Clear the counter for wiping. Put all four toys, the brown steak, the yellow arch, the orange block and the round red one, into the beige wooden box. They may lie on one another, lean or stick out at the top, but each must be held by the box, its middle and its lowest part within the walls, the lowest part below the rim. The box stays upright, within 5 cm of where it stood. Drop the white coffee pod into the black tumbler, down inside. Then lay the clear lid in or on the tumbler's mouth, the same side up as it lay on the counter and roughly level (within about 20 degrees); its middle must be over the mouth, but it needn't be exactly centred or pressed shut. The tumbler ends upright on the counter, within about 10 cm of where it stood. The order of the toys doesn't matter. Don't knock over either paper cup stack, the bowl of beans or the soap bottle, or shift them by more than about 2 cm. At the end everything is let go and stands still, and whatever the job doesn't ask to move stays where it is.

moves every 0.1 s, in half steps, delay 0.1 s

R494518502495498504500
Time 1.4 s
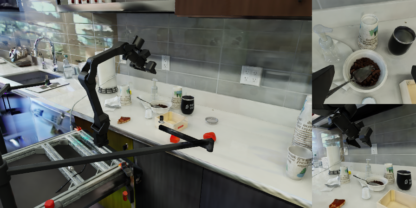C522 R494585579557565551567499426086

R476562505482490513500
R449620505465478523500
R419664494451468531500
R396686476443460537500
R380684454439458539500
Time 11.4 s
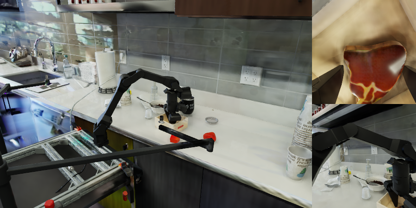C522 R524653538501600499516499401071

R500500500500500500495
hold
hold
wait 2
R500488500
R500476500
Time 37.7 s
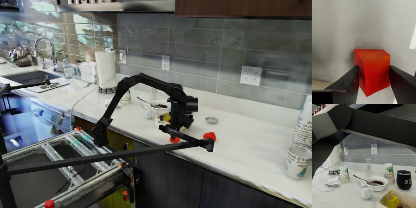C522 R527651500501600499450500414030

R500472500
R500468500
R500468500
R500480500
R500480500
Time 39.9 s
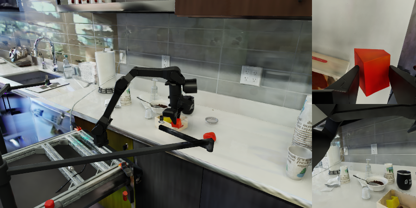C522 R528630503508600499457502410030

R525500586499434498500
R525500596498426497500
R519500602499422496500
R512502602499422496500
R508502596499428496500
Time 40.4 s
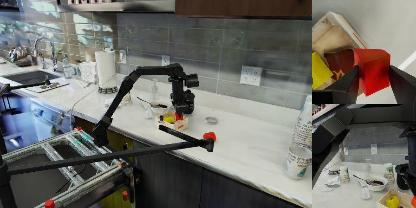C522 R533631526509599504516503401030

R504500584499438496500
R501500563499452496500
R499500540499470496500
R499502516500488500500
hold
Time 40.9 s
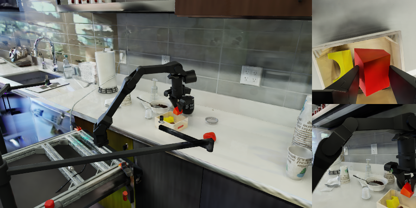C522 R534631542509599509555502417030

hold
hold
hold
R500512500
R501522502
R502524499
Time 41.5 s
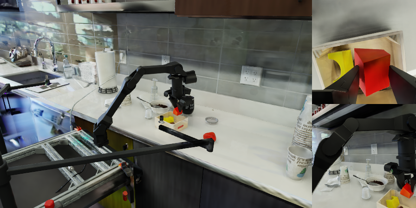C522 R534633542509599509555502417030

R502518499
R500518500
R500518500
R502512499
R503510500
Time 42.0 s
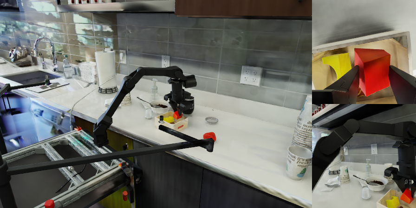C522 R534638542509599509555502417030

R500510500
R500512500
R500510500
R500508500
R502508499
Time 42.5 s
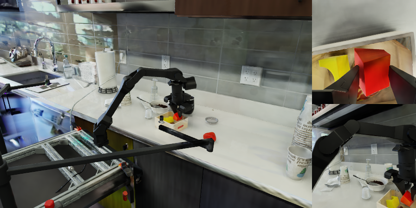C522 R534641542509599509555502417030

R503506500
R500506500
R500510500
R500510500
R501508502
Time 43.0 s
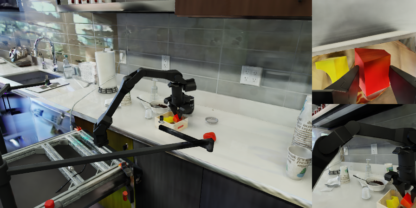C522 R534643542509599509555502417030

R500506500
R500506500
R502508499
R500506500
hold
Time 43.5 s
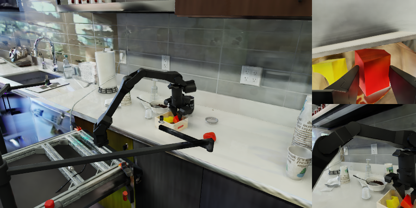C522 R534645542509599509555502417030

hold
hold
hold
R502498499499500498519
R500500500500500500519
R500500500500500500511
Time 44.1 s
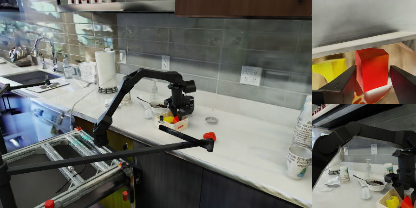C522 R534645542509599509555502417044

hold
hold
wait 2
R500488500
R499478498
R499470498
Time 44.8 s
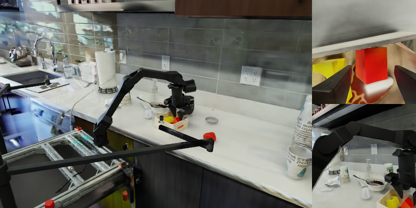C522 R534644542509599509555502417047

R498470501
R500470500
R500470500
R499478498
R494480499500500500538
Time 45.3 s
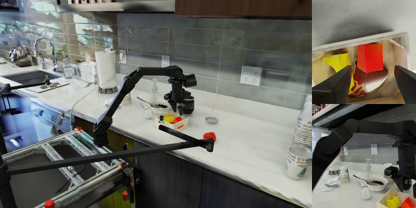C522 R534636542509599509555502417047

R493476500500500500538
R492472499500500500525
R493480497
R499492498
hold
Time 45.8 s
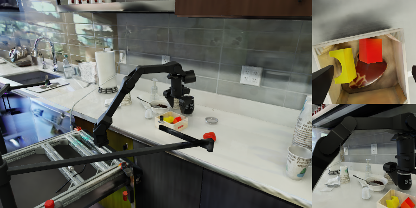C522 R532631542509599509555502417087

hold
hold
hold
R511502492500506497500
R542510470502520489500
R583518437504538478500
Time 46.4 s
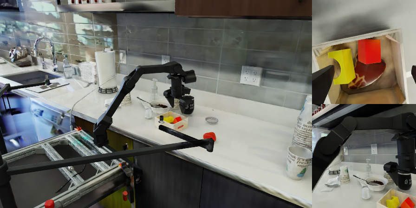C522 R534631541511599509553502415086

R612522402505554469500
R620522379507564465500
R615518365507564463500
R598512365509558464500
R572508384506546471500
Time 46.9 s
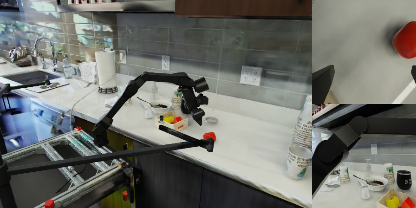C522 R561637514540591501507498400086

R542502425504530482500
R516504471503512493500
R502500496
hold
hold
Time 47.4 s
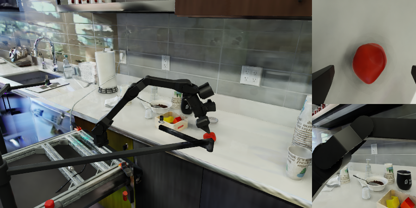C522 R568638501550587494489500401086

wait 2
R504512502
R510522500
R510528500
R509530499
R509524499
